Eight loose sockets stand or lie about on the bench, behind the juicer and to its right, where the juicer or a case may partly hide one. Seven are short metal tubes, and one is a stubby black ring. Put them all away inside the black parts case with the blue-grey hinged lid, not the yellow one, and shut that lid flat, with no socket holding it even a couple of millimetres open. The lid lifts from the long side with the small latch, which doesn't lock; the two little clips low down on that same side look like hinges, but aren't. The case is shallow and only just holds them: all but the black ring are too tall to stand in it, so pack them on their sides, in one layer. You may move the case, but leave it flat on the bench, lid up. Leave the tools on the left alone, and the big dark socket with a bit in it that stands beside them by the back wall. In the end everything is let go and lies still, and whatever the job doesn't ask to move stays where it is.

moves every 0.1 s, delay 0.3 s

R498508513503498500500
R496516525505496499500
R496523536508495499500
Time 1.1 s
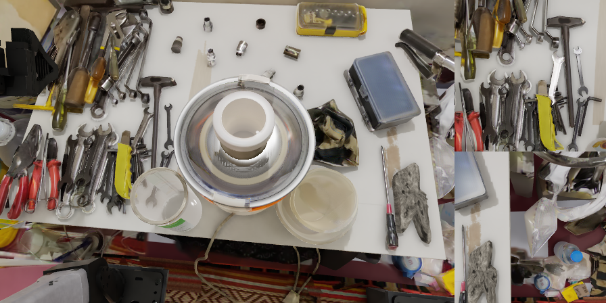C571 R614579292505589545599500489094 L434578306502588547600500496094

R496514534509495499500
R495513537512496499500
R491514540513495499500
R487521542514493500500
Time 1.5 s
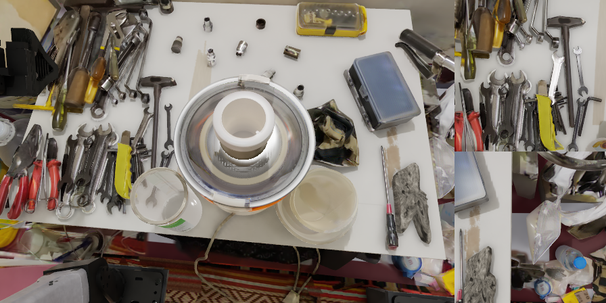C571 R613586296504589545600499492094 L434578306502588547600500496094

R489513536513495500500
R488512536515495501500
R484513537516494502500
R479520538516493502500
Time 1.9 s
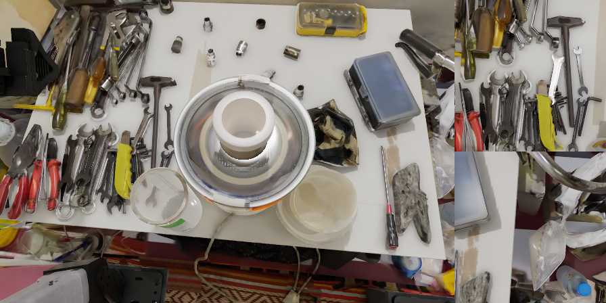C571 R611595305503586551600498497094 L434578306502588547600500496094

R482511532514494502500
R480510531516494502500
R478513530517493503500
R472522528517492503500
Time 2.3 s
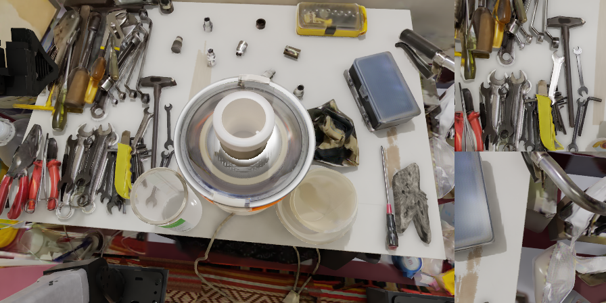C571 R607604312500582557600498503094 L434578306502588547600500496094

R477511524515493503500
R476506523517493504500
R474508521519492504500
R468518516518491504500
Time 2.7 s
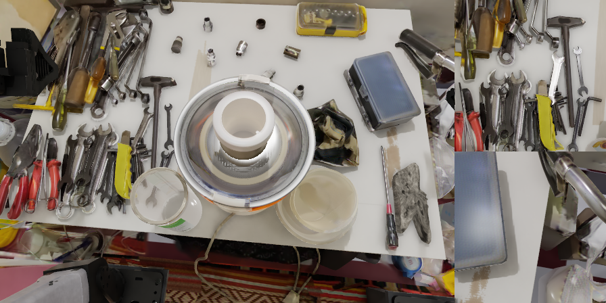C571 R601615316496577563600498509094 L434578306502588547600500496094

R467518513517491505500
R471510515518492505500
R475505516518493505500
R479501514515495504500
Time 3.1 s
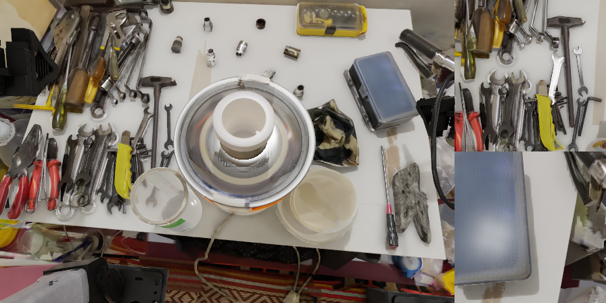C571 R594624318490571570599498516094 L434578306502588547600500496094

R483499515513496504500
R487497515511497503500
R491499513508498503500
R492500510506498503500
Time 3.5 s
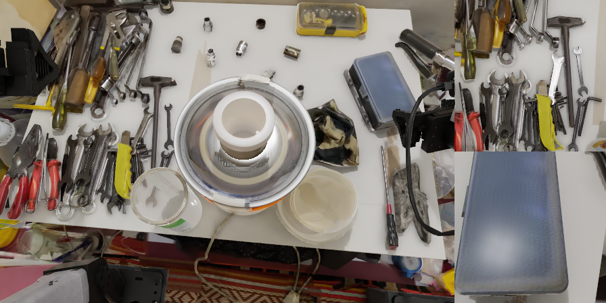C571 R588631319484564575598498522094 L434578306502588547600500496094

R492500509506499503500
R491501508505498503500
R491503507504498503500
R492503507504499502500
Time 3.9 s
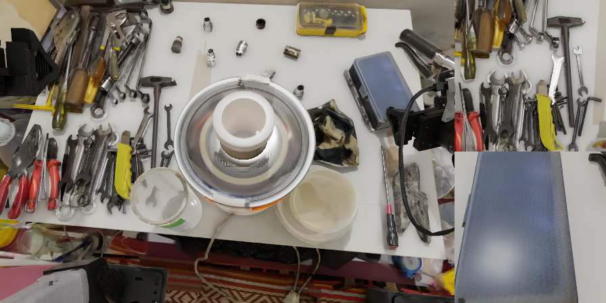C571 R587633321484561578597498522094 L434578306502588547600500496094

R493500506504499502500
R494498505504499502500
R495495505504499502500
R496495504504499502500
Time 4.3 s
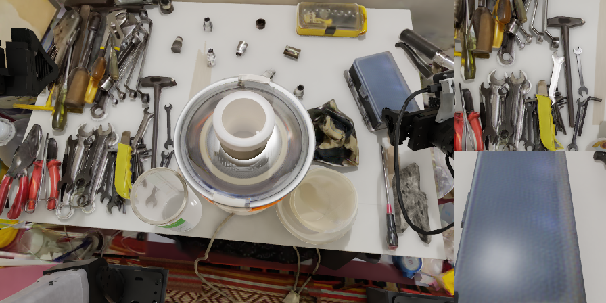C571 R586636322483560578597498523094 L434578306502588547600500496094

R496497503503499502500
R496497503502499502500
R496497502
R496497502
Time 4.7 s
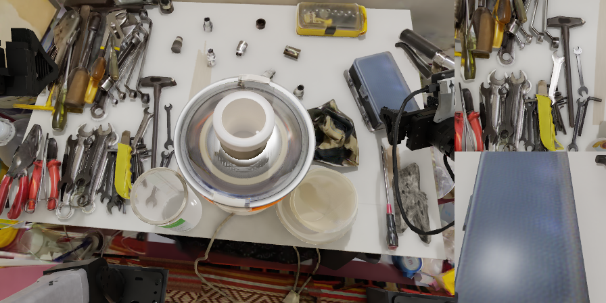C571 R586636322482559579597498523094 L434578306502588547600500496094

R496498501
R497499501
hold
hold
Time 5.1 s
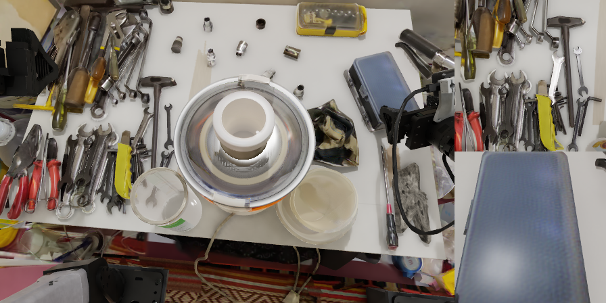C571 R585635323482558580597499523094 L434578306502588547600500496094

hold
hold
R499501501
R498503501
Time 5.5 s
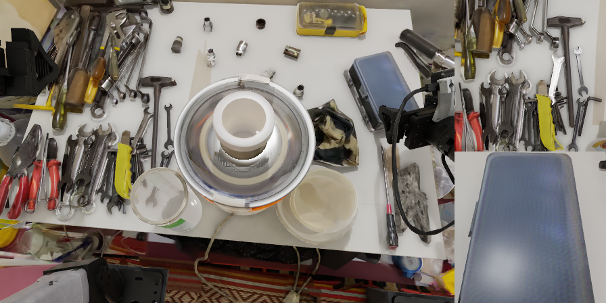C571 R585635323481557580597499524094 L434578306502588547600500496094

R498506503
R499506504
R500506505
R500505505
R500504506
R500504506
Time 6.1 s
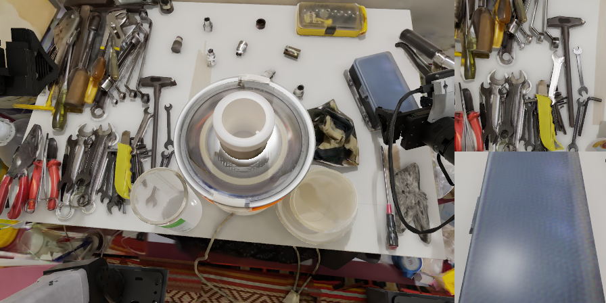C571 R584638324480558579597500525094 L434578306502588547600500496094

R501501504
R502498504
R502497503
R502497502
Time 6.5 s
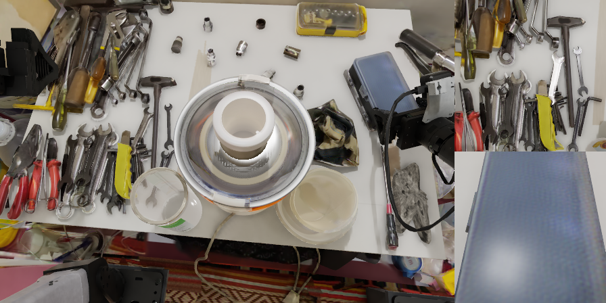C571 R583640324480559578597500525094 L434578306502588547600500496094

R502498502
R502498502
R502499502
R502499501
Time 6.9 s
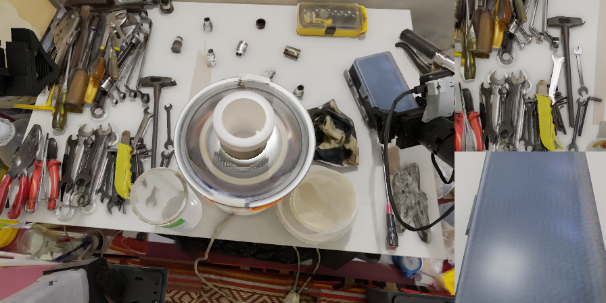C571 R583640325480558579597500525094 L434578306502588547600500496094

R502499501
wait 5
R501499501501501500495
R501499501501501500495
R501500500500500500490
R500501499500500500490
R500501499499500500490
R499502499499500500490
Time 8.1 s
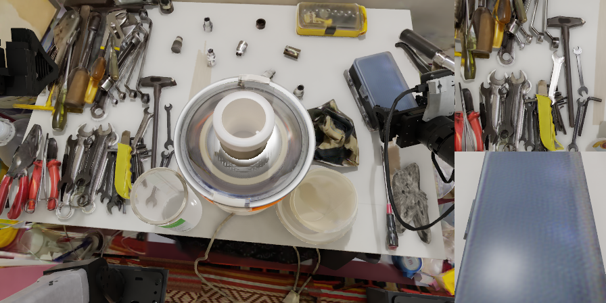C571 R583639325480557580597500524088 L434578306502588547600500496094

R500501499499500500495
R500501499499500500495
R497502497498499504495
R493502496496498508505
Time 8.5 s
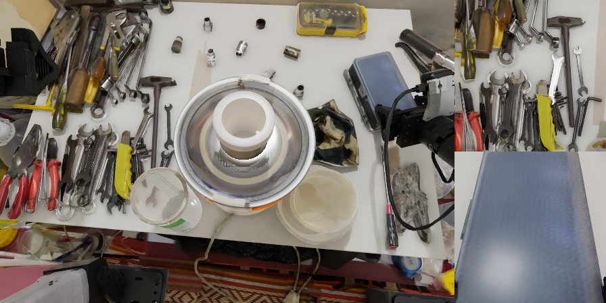C571 R584639325481557580597500524083 L434578306502588547600500496094

R493500495495498513500
R494499495494497516500
R492497495493496520500
R493496495493496521500
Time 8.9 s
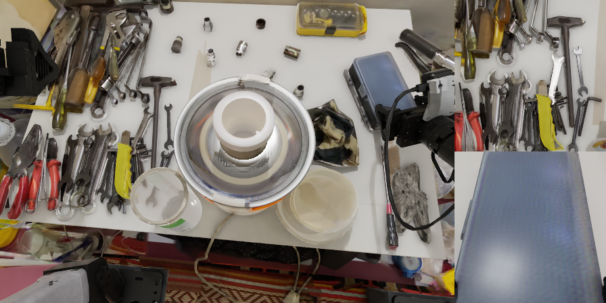C571 R583639326480557580597501523083 L434578306502588547600500496094

R493495495492496521500
R494494495492496521500
R494494495492496522500
R494494496492496522500
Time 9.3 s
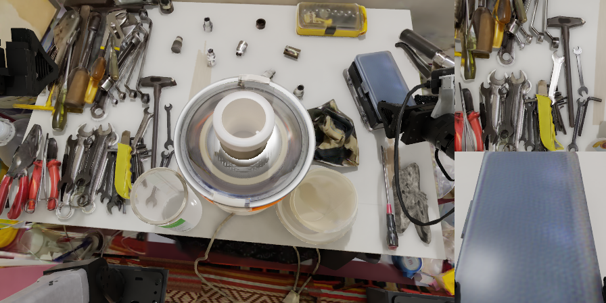C571 R584638326473555579596515523083 L434578306502588547600500496094

R495493496492495521500
R495493498493495521500
R496493498493495521500
R496492498494496521500
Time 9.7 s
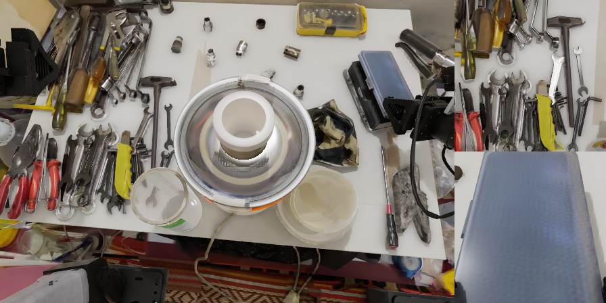C571 R584636326464553577592532522083 L434578306502588547600500496094

R496492498494496521500
R497492498494496521500
R498491499494495522500
R498491499494495522500
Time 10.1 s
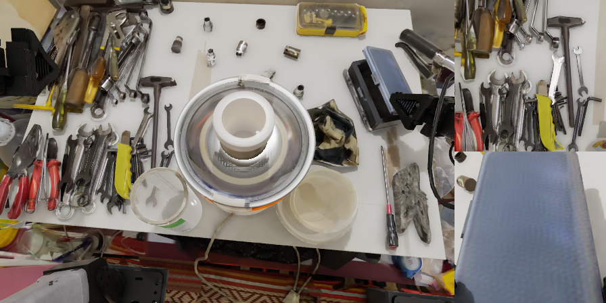C571 R586634326455549575586548520083 L434578306502588547600500496094

R498491499495496521500
R499491499495496521500
R499491499496496521500
R500490500496496521500
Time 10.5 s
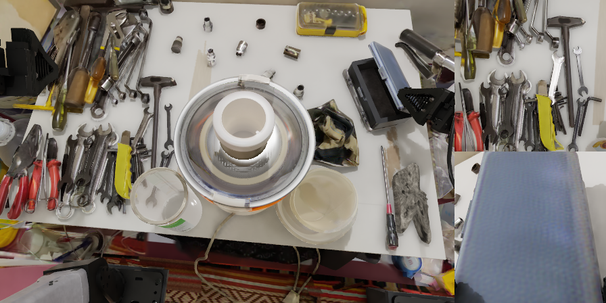C571 R587633327447544573576563517083 L434578306502588547600500496094

R501490500496496521500
R501489501496496521500
R502489501496496521500
R503488501497496520500
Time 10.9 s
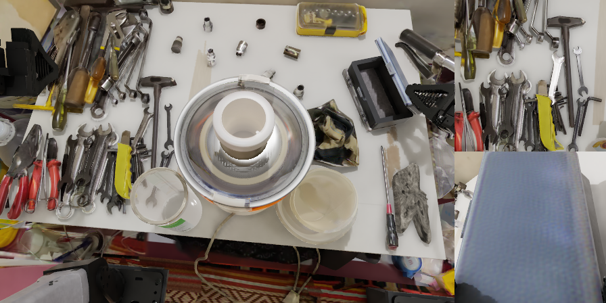C571 R588632327441537571564575514083 L434578306502588547600500496094

R503488501497496520500
R504487501497496520500
R504488501498496519500
R505489501498496519500
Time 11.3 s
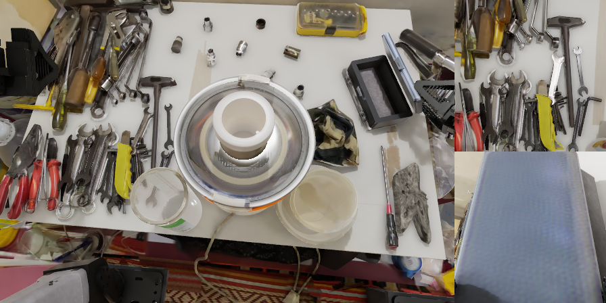C571 R590631328435529570550586511083 L434578306502588547600500496094

R505492500498496517500
R505494500498497515500
R504497499498497511500
R504499498498497509500
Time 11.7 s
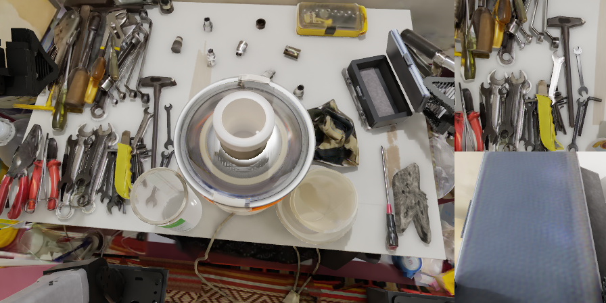C571 R592630328431521569535594507083 L434578306502588547600500496094

R503499498498497506500
R502499498498497504500
R502499498498498503500
R501499498499497503500
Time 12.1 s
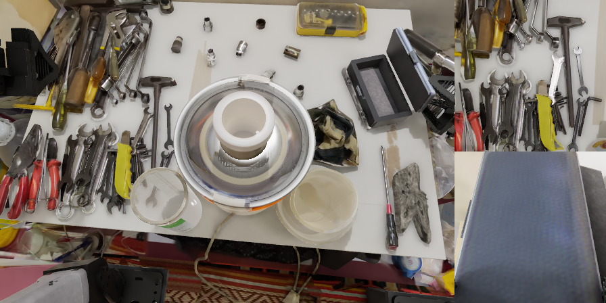C571 R593630329429515569525597505083 L434578306502588547600500496094

R501499498499497503500
R502499498499497503500
R501500497499498502500
R500500498
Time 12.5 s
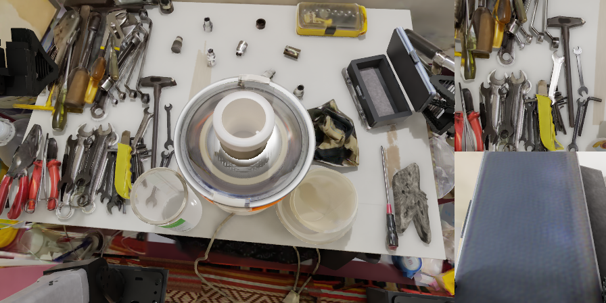C571 R593630329429514569524597505083 L434578306502588547600500496094

R499500498
hold
hold
hold
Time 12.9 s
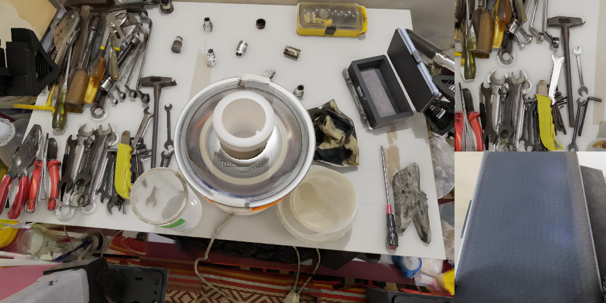C571 R594630329428514568522597504083 L434578306502588547600500496094

hold
hold
hold
R499500500500500500514
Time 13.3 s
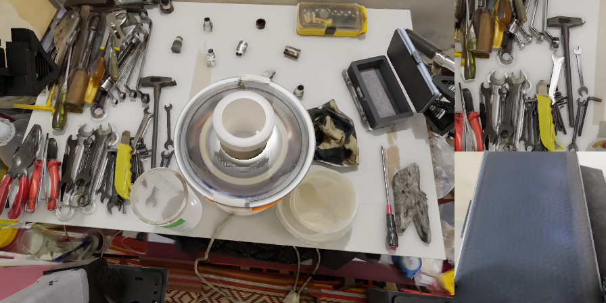C571 R593630328428513568522597504083 L434578306502588547600500496094

R500500500500500500511
R500500500500500500508
hold
hold
hold
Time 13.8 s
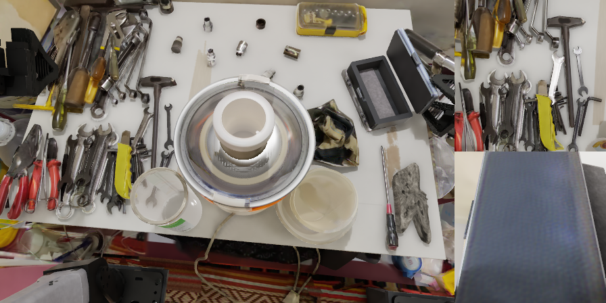C571 R593630328427513567522598504093 L434578306502588547600500496094

R507499493
R513497484
R513495476501500496500
R508492470502500492500
R495489468505498484495
R487492468506497478495
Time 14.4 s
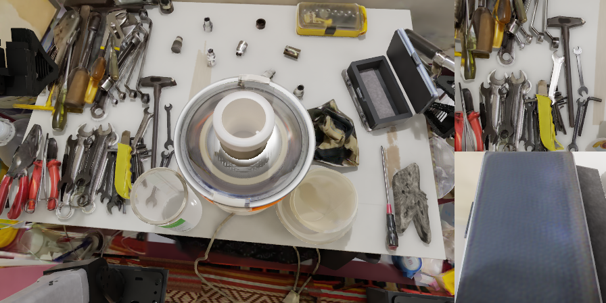C571 R596630327428514568521598503093 L434578306502588547600500496094

R481499471505498475490
R479507475504500473490
R473512481502501472490
R470513486502502471490
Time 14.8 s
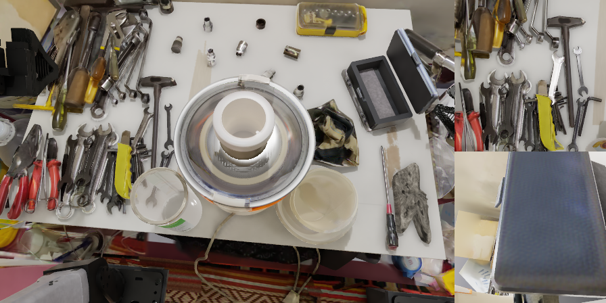C571 R597624319430519569535593510087 L434578306502588547600500496094

R471511490503503470490
R475511493504504470490
R483511502505506470490
R489511509505506469490
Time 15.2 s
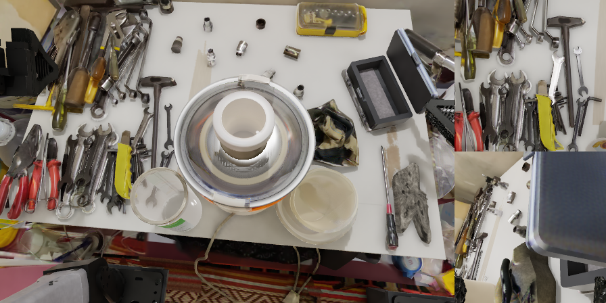C571 R586623314434531568556581517072 L434578306502588547600500496094

R498511519505507469490
R505507526507507468490
R519499529508506475490
R528500524505505483490
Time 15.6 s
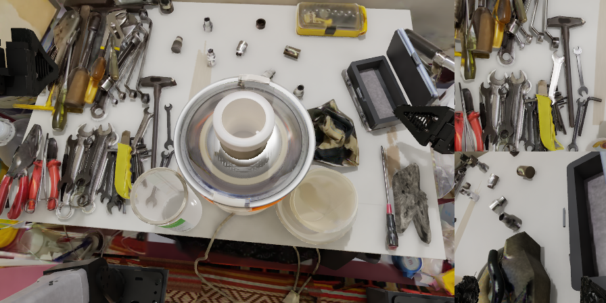C571 R577625314442544569574564522057 L434578306502588547600500496094

R533503515502504489490
R534503511501503492494
R527501508501502494500
R518500506502500496500
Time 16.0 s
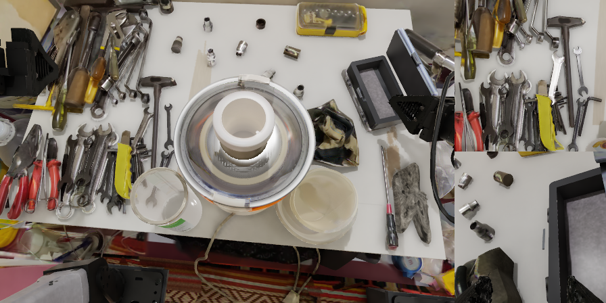C571 R579626321452550572585547523043 L434578306502588547600500496094

R507498503502498497500
R502497502502497498500
R487490503502497498500
R473485505502497498500
